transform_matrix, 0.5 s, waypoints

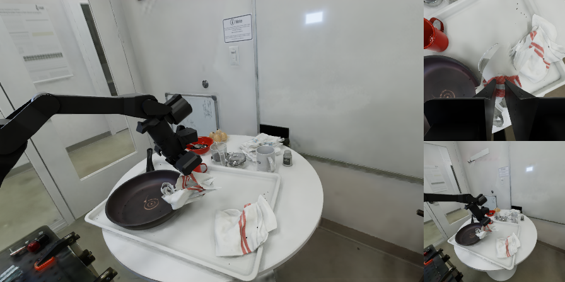R 500 -113 206, 29 -9 -95, -30 -95 0, 7. Camera 134 -527 554, 70 57 -43, 57 -81 -14
matrix: 0.908 -0.299 0.294 0.500 -0.285 -0.954 -0.092 -0.113 0.309 0.000 -0.951 0.206; gripper: 0.007

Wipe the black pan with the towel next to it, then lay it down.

matrix: 0.902 -0.310 0.301 0.500 -0.297 -0.951 -0.089 -0.113 0.314 -0.009 -0.950 0.205; gripper: 0.000
